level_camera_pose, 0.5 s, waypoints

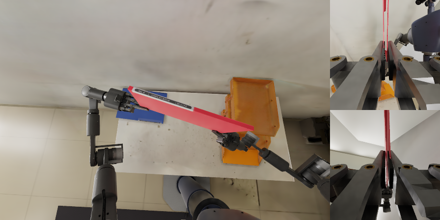R 202 621 103, -65 -75 15, 31 -8 95, 3. L -84 609 198, 90 -27 -34, -33 8 -94, 3. Camera 1119, 0 96 29, 100 0 0
R550655276435425515531492595003 L479652300590473466467508406003

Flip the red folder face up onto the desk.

R552650276428430500536463585000 L482646304591496458462537415000
